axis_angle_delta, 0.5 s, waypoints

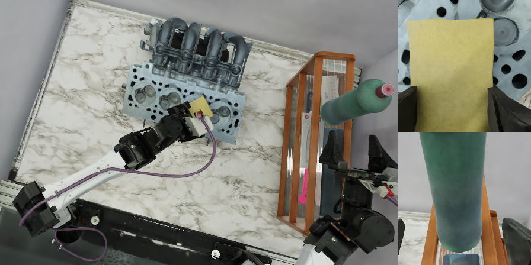R 413 -413 412, 98 15 14, 15 -99 -2, 87. L 414 -25 186, 70 -48 -53, -69 -64 -33, 57. Camera 249 -94 1072, 13 4 -99, 25 -97 0

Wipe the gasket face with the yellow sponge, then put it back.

right position: 0.0 0.0 0.0; gripper: 8.7
left position: -1.4 -9.3 2.3; rotation: -0.67 -0.57 0.48 4.0; gripper: 5.2
